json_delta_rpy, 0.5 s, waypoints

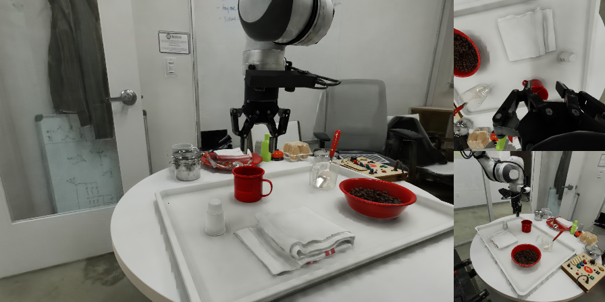R 586 173 168, 0 3 -100, 28 96 3, 59. Camera 128 500 311, 85 -46 -25, -47 -88 -1

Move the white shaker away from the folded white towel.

{"arm": {"position": {"x": -6.8, "y": 71.8, "z": -20.0}, "rotation": {"roll": -1.8, "pitch": -0.2, "yaw": 14.2}}}
